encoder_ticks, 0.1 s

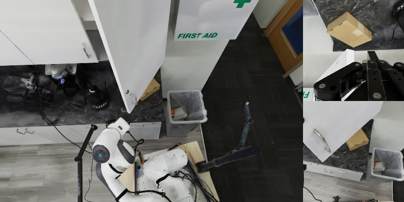R joints 6 -74 35 -154 6 118 44, 284 188 500, 64 -19 -75, 30 96 1, 0. Camera -60 96 1356, 43 -11 -90, -25 -97 0
2117,1207,2445,296,2122,3387,2545,0

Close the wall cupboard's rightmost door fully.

2146,1101,2394,226,2095,3356,2511,0
